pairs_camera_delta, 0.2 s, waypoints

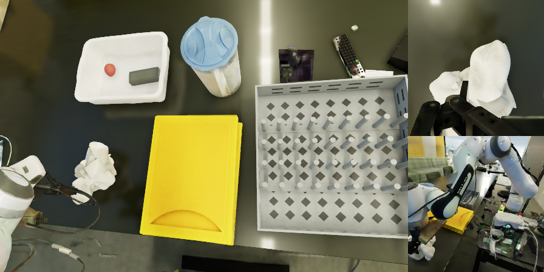R -457 178 875, 23 26 94, -97 -1 24, 88. Camera 906, -24 -25 -94

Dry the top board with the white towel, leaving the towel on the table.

position x=-12 y=-12 z=-82 rotation rx=+0.2 ry=+0.3 rz=-1.2
